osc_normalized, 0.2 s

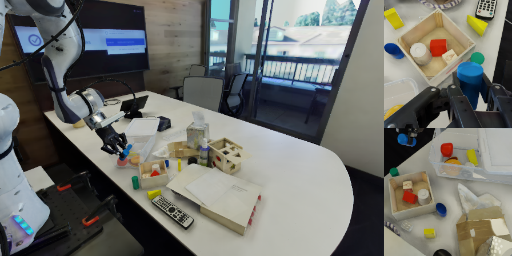R 408 133 156, 22 -59 -78, -97 -25 -8, 29. Camera 35 -595 647, 70 58 -43, 64 -77 -1

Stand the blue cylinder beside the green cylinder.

[-0.052, -0.081, -0.053, -0.181, -0.041, 0.106, 0.99]
